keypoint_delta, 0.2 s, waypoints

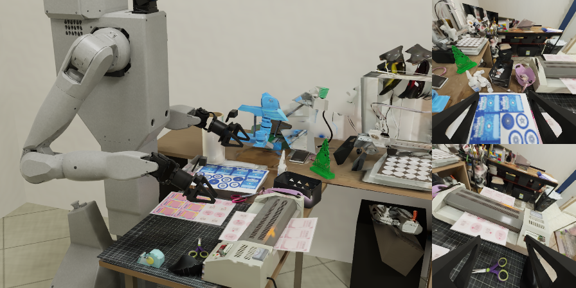R -10 733 1496, 87 47 -17, -9 -19 -98, 81. L 115 710 1972, 86 38 -34, -37 -1 -93, 89. Camera 933, 0 34 94, 100 0 0

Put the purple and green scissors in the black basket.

R499505487458540520509525543 L464479514502497504499497496
